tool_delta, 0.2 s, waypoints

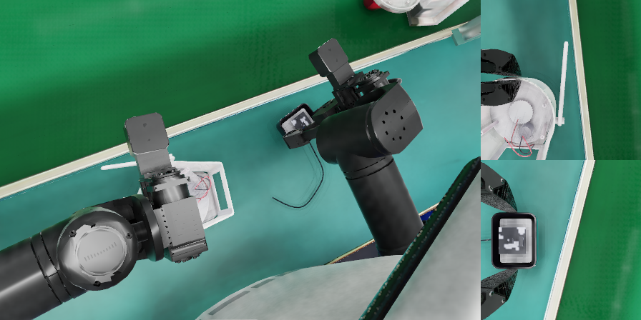R 403 808 241, -9 99 10, 77 1 63, 83. L 85 746 56, -3 99 12, 96 0 29, 4. Camera 849, 32 93 19, 95 -32 0

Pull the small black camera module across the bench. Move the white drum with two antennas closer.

R501503511499500505487 L502499511500501497496
